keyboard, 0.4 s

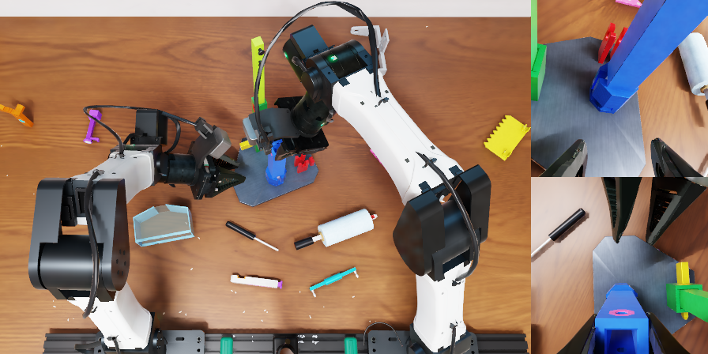R 21 745 316, -44 88 -16, -36 -1 93, 26. L -60 831 302, 87 47 11, 32 -39 -86, 37. Camera 909, 0 94 33, 100 0 0

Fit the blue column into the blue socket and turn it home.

R> d1 f1 q3 x26 L> x1
